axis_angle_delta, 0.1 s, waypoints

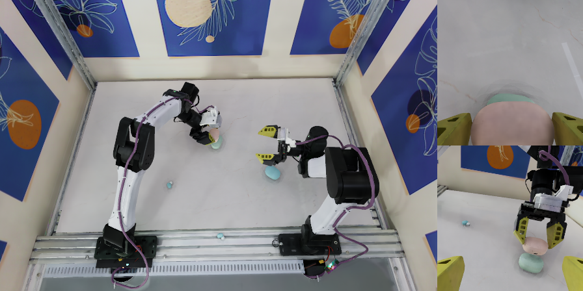R 302 -149 166, 17 99 0, 97 -17 20, 76. L 409 9 72, -13 -68 -72, -98 19 0, 60. Camera -179 -9 961, 52 0 -86, -2 -100 -1

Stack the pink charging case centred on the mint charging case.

right position: 0.0 0.1 -0.1; rotation: -0.45 0.05 -0.89 0.4; gripper: 7.7
left position: -0.2 -0.2 -0.6; rotation: -0.24 -0.81 -0.53 0.5; gripper: 5.4
